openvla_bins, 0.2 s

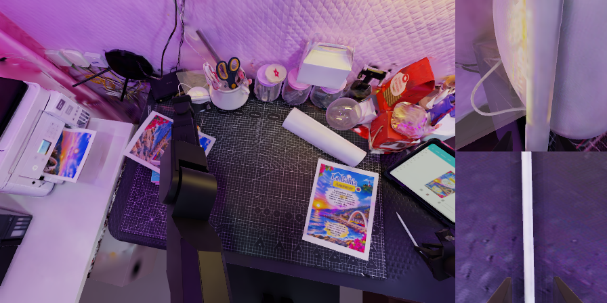R 610 304 704, -7 -9 99, 94 -34 4, 25. L -176 -204 898, -16 -57 80, 10 80 59, 27. Camera 828, -8 -32 -94

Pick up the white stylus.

128 127 133 127 128 128 65 127 128 128 127 127 128 70
